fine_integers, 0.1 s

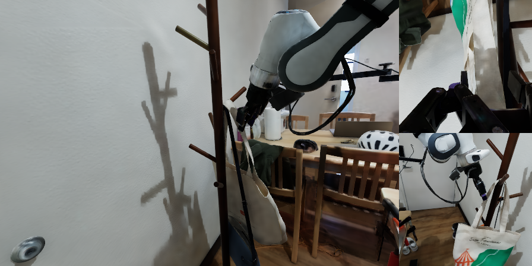R 549 -9 361, 45 -25 -86, 24 96 -15, 53. Camera 297 562 502, 62 -75 -24, -78 -62 -10
54855,-904,36139,2633,26162,-2855,5292

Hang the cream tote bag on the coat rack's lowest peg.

56031,-971,35547,2651,26004,-2755,5296
